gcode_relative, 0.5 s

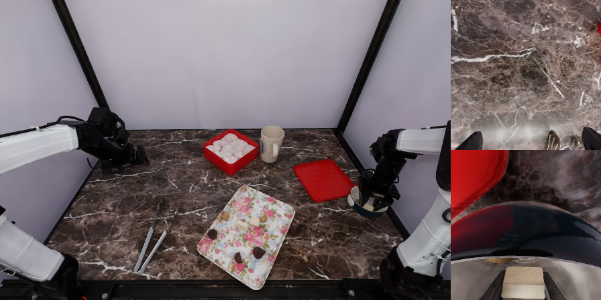R 248 -460 41, -17 8 -98, -35 -94 -1, 36. L 352 319 133, 41 -22 -89, 11 -95 28, 95. Camera -171 -3 652, 76 1 -65, 0 -100 -1

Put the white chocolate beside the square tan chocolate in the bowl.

T1 G91 G1 X-0.3 Y0.6 Z-0.9 A0.0 B-0.1 C0.0 S51.2
